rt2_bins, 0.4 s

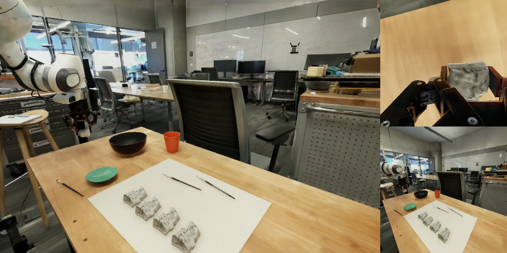R 521 469 99, 5 20 -98, 97 -26 0, 49. Camera 240 -468 387, 70 64 -31, 67 -74 -2

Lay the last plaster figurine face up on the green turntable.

0 128 123 128 124 125 144 228
